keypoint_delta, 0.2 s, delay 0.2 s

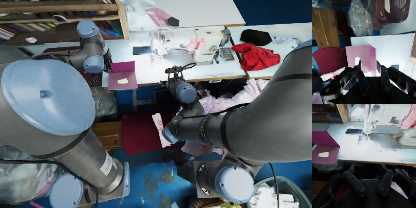R 88 690 453, -15 72 67, 98 0 21, 87. L -261 675 537, -1 98 19, -4 -19 98, 50. Camera 810, 2 92 40, 100 -2 0

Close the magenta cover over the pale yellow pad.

R500500500496500499505500501 L507510468500487524500502519
